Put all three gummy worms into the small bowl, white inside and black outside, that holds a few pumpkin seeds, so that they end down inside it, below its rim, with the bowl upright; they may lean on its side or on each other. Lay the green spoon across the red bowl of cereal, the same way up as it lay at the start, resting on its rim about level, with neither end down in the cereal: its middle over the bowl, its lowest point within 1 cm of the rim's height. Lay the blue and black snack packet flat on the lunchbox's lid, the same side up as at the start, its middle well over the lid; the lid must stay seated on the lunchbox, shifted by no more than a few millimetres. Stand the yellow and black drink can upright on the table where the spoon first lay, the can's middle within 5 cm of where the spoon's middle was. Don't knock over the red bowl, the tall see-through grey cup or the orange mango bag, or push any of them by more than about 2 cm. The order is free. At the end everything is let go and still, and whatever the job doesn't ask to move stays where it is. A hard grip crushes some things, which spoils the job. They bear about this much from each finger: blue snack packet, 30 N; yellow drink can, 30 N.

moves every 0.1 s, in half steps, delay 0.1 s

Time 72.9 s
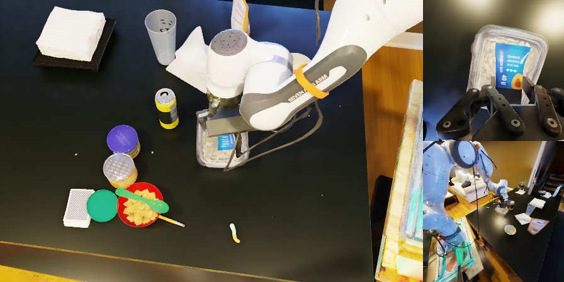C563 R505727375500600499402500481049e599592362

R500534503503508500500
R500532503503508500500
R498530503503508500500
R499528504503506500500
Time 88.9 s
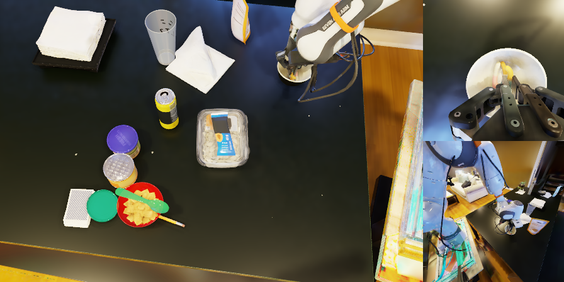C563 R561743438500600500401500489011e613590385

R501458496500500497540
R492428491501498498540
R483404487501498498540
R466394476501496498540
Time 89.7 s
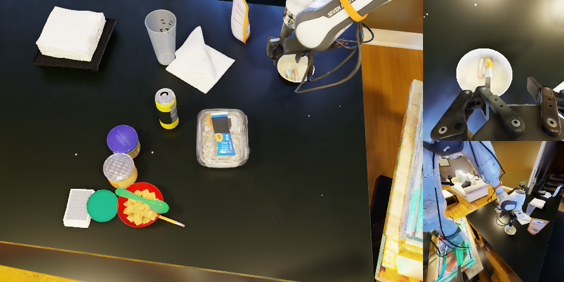C563 R551726434498600500401498485068e618582377

R426456471504500495515
R421466472504500495506
R419470471504500495500
R439482481502500494500
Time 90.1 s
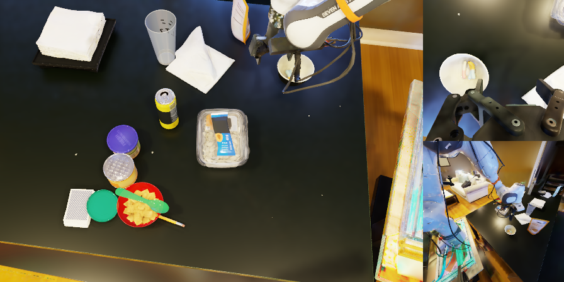C563 R540719428497600501402498483088e617581373

R437488484504500495500
R431494485505500494500
R419494481505500494500
R434498484503500492500
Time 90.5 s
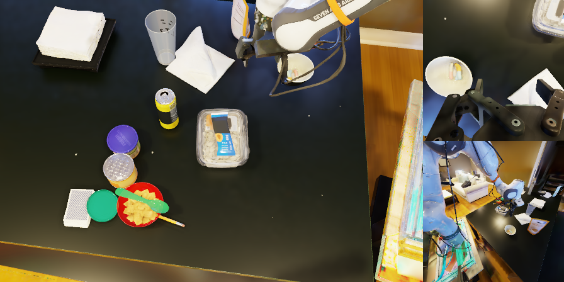C563 R530715423497600501402497481088e615582371

R428498482504500495500
R425498483504500495500
R416494481505500494500
R433496486505502494500
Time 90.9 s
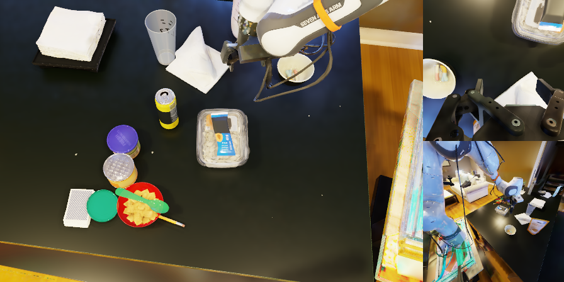C563 R520714418497600501402497479088e610585370

R428496485505502494500
R424496484505500494500
R413494481504500495500
R430498489505502496500
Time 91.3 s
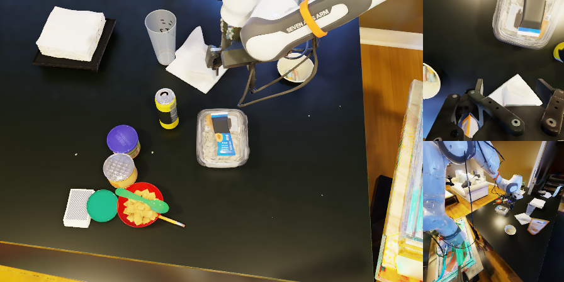C563 R510712413498600502403498477088e606588369

R426498488505502496500
R424498487506502495500
R413494481506500495500
R429498488506502495500
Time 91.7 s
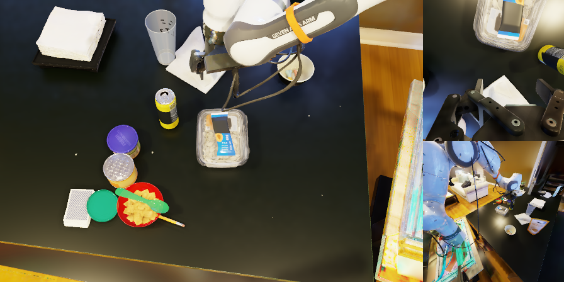C563 R499711409497600502403498475088e601592369

R424498487506502495500
R420498489506502495500
R411496484505500496500
R428498492505502496500
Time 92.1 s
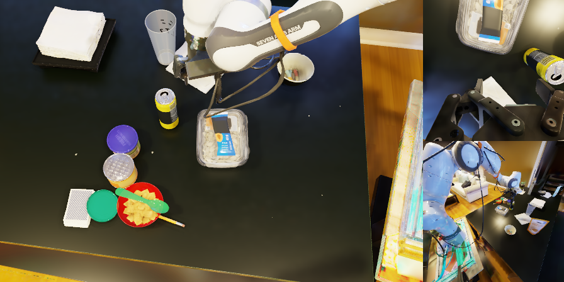C563 R489709404497600503404498473088e596597367

R426498491505502496500
R426500494506504495500
R426498494505504496500
R431500495507504498500
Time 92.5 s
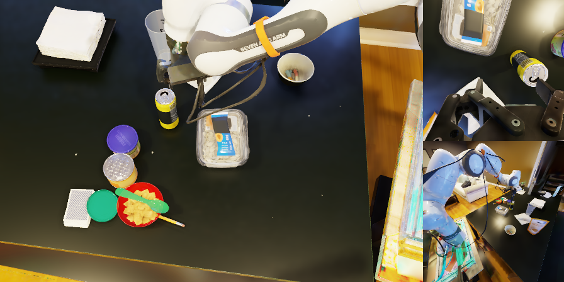C563 R479708399497600503404498472088e591604366

R442502500507504498500
R452502506505504496500
R460502509505504496500
R466502512505506496500
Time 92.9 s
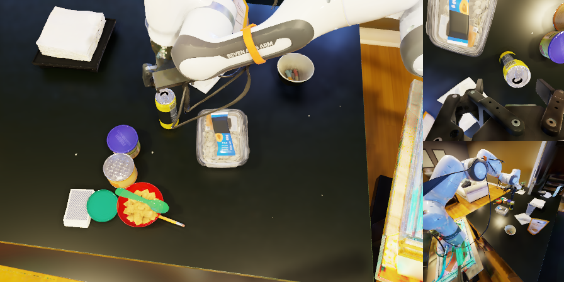C563 R472707396497600503405498470088e587610366

R469502511507506498500
R473502509507506498500
R474502510507506498500
R475502509505506496500
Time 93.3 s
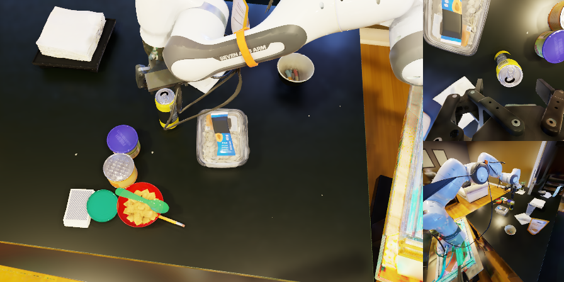C563 R468706395497600504405499469088e584615366

R480502513505506496500
R485504516505506496500
R491506518506508499500
R494506518506508499500
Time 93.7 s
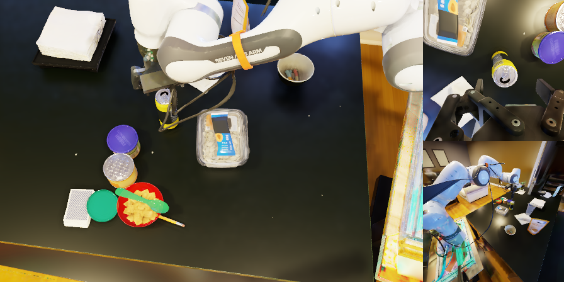C563 R466706394498600504405499469088e583618365

R497504518506508499500
R497502518506508499500
R496504515504506498500
R499504512
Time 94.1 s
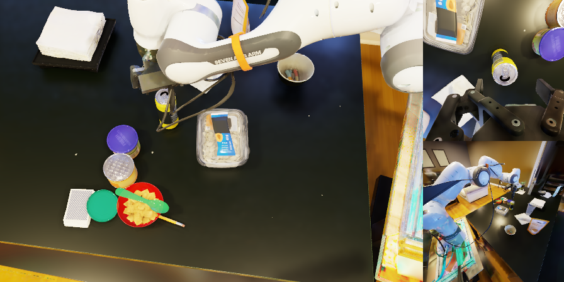C563 R465706395498600506404500471088e583619366

R500502507
R499502504
hold
hold
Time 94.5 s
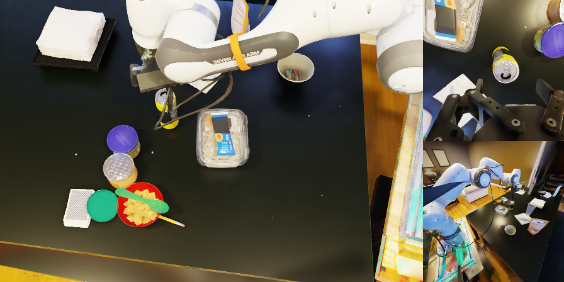C563 R465707397499600507404501472088e582621366

R501498496
R502498497
hold
hold
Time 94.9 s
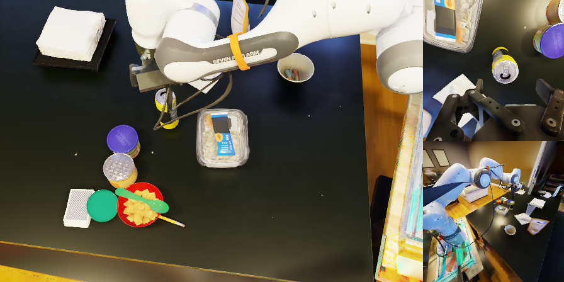C563 R465707397499600506404500472088e582621366

hold
R501516498
R500532500
R499556502
R498568503
R492568504
R488552506
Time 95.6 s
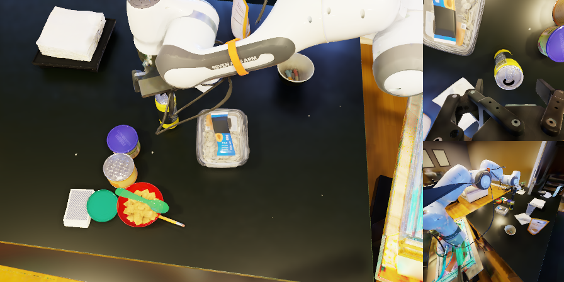C563 R466713396501600506404502472088e581624367

R487542507
R487532507501500506500
R485528509501500506500
R485526509501500506500
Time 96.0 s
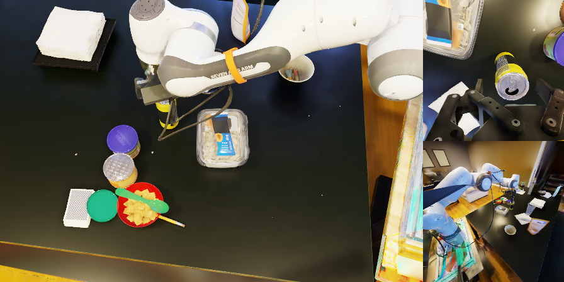C563 R466720396501600506404503472088e580627367

R485524509501500506500
R484518508501500506500
R484518508501500506500
R484518508501500506500
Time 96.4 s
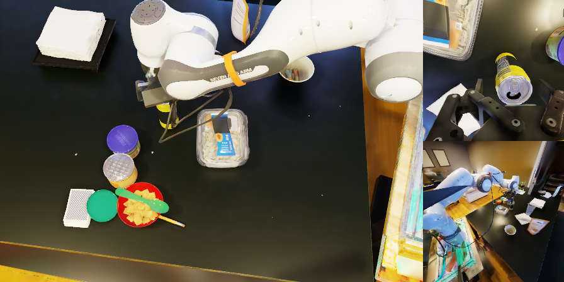C563 R466723397502600506404503472088e580629367

R484520508501500506500
R484516508502500507500
R485512506502500507500
R487506507501500506500
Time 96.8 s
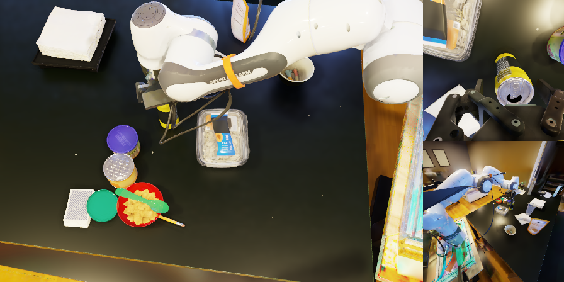C563 R466725397501600506404503472088e579630367

R488504506
R488502506
R488502506
R491504505
R494504505
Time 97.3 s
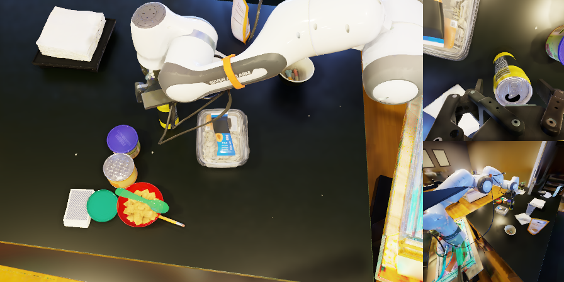C563 R465725397500600506404502472088e579630367

R496504502
hold
hold
hold
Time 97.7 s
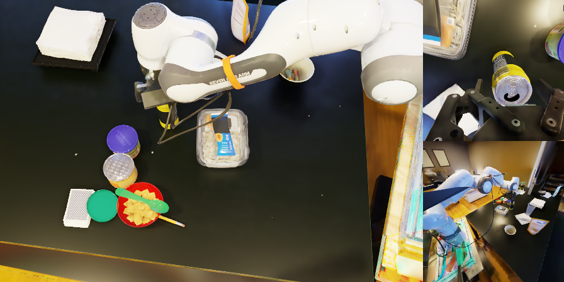C563 R464726398499600506404501472088e579631367

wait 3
R501500498500498500470
R501498498500498500470
R501498498500498500473
R501498498500498500483
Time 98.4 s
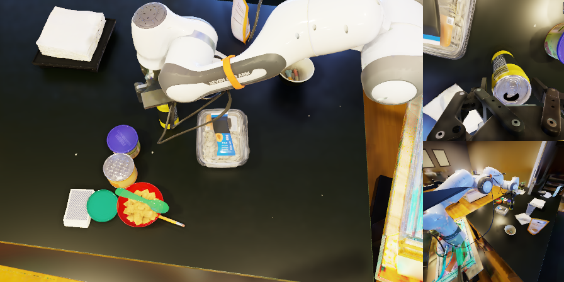C563 R464726398499600506404501472070e579631367

R501498498500498500492
hold
hold
hold
R503476500
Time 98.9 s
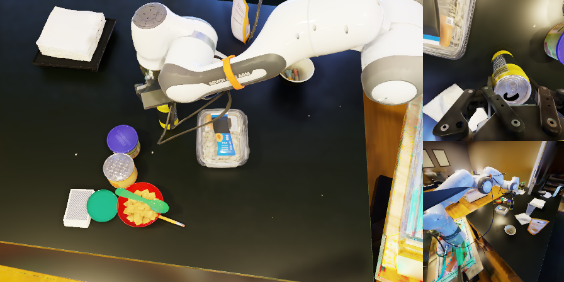C563 R464726397499600506404501472058e579631367

R504452498
R504430495
R509414492
R515434491
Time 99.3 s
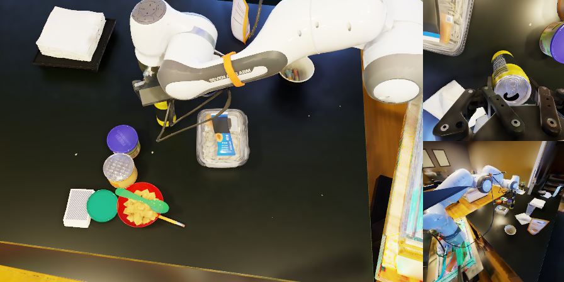C563 R463721398497600507404499471058e580629367

R519458492
R522482494498502493500
R524496496498502493500
R524500496498502493500
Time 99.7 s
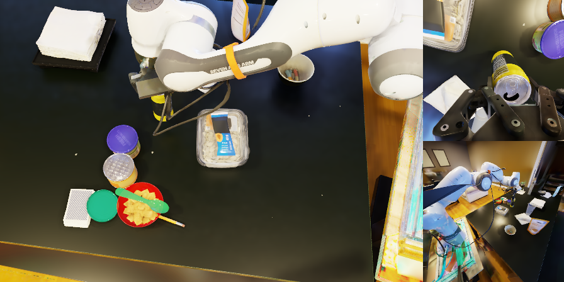C563 R462714397496600507404498471057e580626367

R521498496498502493500
R516494495
R511492496
R507492498
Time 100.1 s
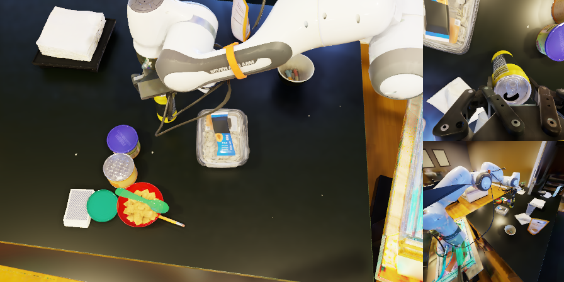C563 R464714397499600506404500472057e581625367

R504496498
hold
hold
R497504500
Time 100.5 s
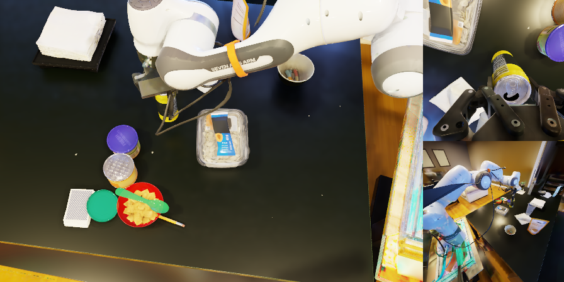C563 R465713397499600506404501472057e581624367

R497502500
R496502502
R496502502
R496502502
R496502502
R496502502
R498482499500504503500
R502460497500508503500
R517436491500512503500
R535418484500516500500
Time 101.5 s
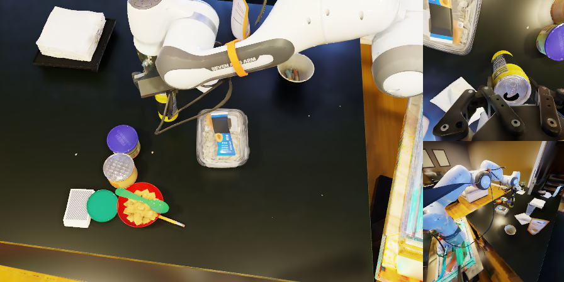C563 R465712397499600506404500473057e582622366

R562420475500516500500
R584428469500518497500
R589446470500516497500
R597462469498516499500
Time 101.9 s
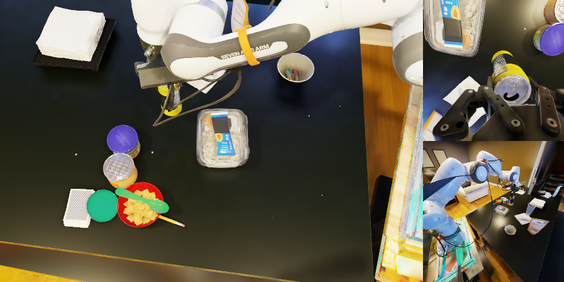C563 R470701394499600507402501481057e586611364

R603476468499516502500
R610484466499516502500
R593488471500512503500
R596490468500512503500
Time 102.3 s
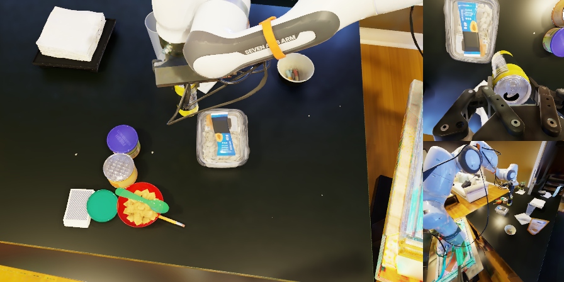C563 R482697391501600506401502488057e594598362

R598492467500514503500
R605496465500516503500
R589496470502512504500
R592496470502512504500
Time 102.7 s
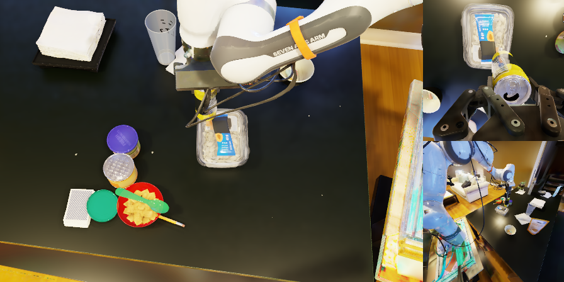C563 R494697387502600506400502496057e603589359

R594496469502512504500
R600496469502514504500
R585496472502510504500
R586494473504510505500
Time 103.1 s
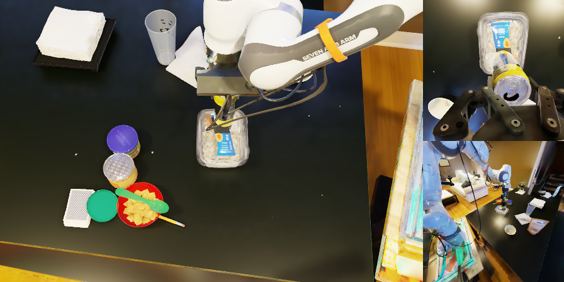C563 R507697384503600505400503503057e611582357

R589494473505512504500
R596494470505514504500
R581494477506510505500
R582492475506510505500
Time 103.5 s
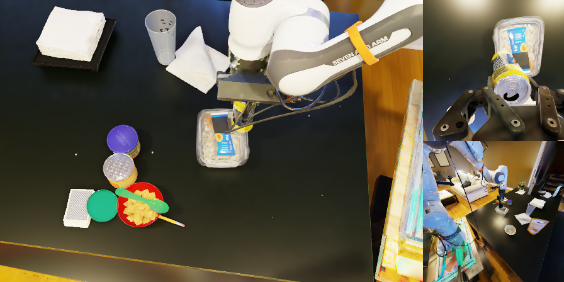C563 R519698380504600504401503510057e620576356

R587492476506510505500
R594494474506512505500
R579492480505508506500
R581492477505508506500
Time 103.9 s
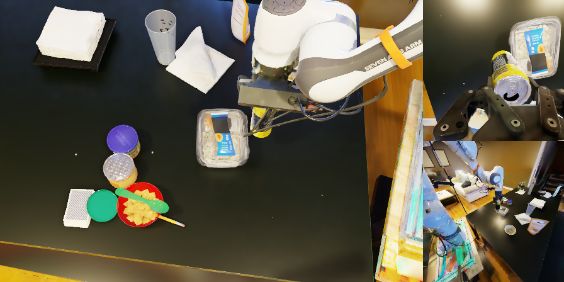C563 R531698376504600504402504518057e629572355

R584492476505510506500
R591494474506512505500
R576492477508508506500
R577494476507508508500
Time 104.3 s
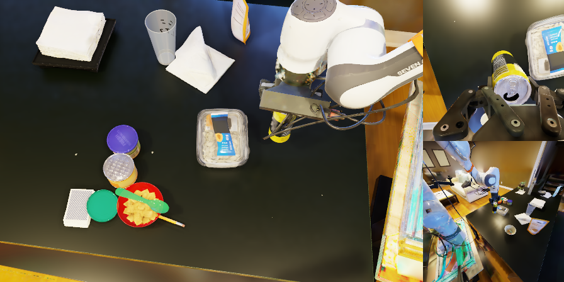C563 R543699373505600503403504524057e639569354

R580494475507510508500
R588498472505512506500
R573496478507508508500
R573502478507508508500
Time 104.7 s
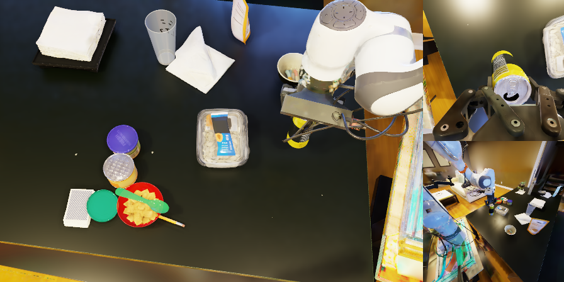C563 R555700369505600503405504531057e649568353

R574508479507510508500
R580516478508512506500
R580530481508512506500
R578538484508512506500
